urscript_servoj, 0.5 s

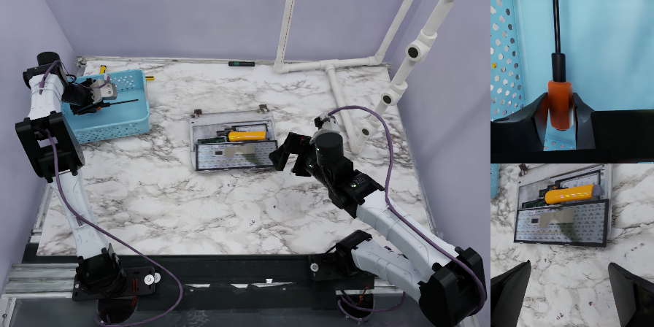R joints 26 49 31 -10 4 33, 265 -162 160, 82 33 -47, 10 -89 -45, 88. L joints 16 143 128 -58 31 95, 549 407 51, 38 -42 -82, -92 -18 -34, 27. Camera -190 24 964, 48 -8 -87, -9 -100 4
servoj([0.4509, 0.8504, 0.5328, -0.1677, 0.0691, 0.5689]) # right
rq_move(0) # right
servoj([0.2785, 2.4889, 2.2350, -1.0059, 0.5469, 1.6604]) # left
rq_move(177) # left

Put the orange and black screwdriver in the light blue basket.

servoj([0.2826, 2.5249, 2.2375, -0.9773, 0.5956, 1.6589]) # left
rq_move(221) # left
